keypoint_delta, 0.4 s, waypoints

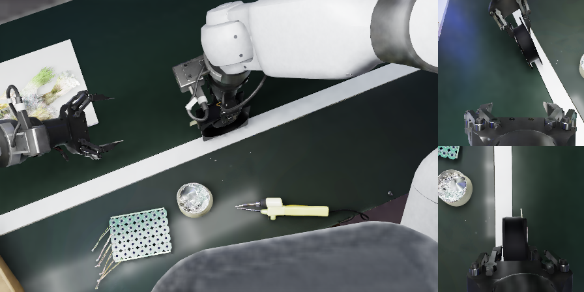R 4 833 325, -5 100 -2, -39 0 92, 38. L -211 795 295, 58 70 43, 15 42 -89, 87. Camera 954, 0 96 29, 100 0 0

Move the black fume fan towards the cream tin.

R510498477494500532510500451 L500500500501502496499498504
